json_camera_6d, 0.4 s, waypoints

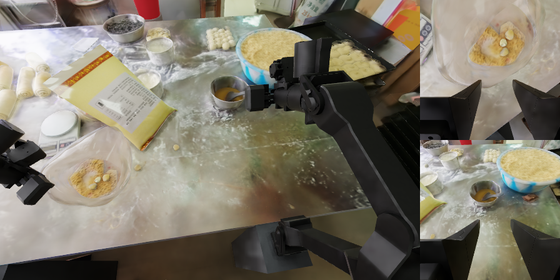R 171 -130 528, -13 -29 95, 99 -11 10, 45. L -481 119 538, 10 41 91, 83 46 -30, 46. Camera 664, 0 -55 -84
{"right": {"position": [0.171, -0.130, 0.528], "rotation": [-0.080, -0.952, -0.297, 0.989, -0.114, 0.098], "gripper": 0.045}, "left": {"position": [-0.481, 0.119, 0.538], "rotation": [0.542, -0.788, 0.292, 0.834, 0.461, -0.303], "gripper": 0.046}}

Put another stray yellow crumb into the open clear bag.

{"right": {"position": [0.172, -0.130, 0.528], "rotation": [-0.081, -0.952, -0.297, 0.989, -0.114, 0.098], "gripper": 0.046}, "left": {"position": [-0.505, 0.123, 0.509], "rotation": [0.511, -0.811, 0.284, 0.853, 0.437, -0.286], "gripper": 0.046}}
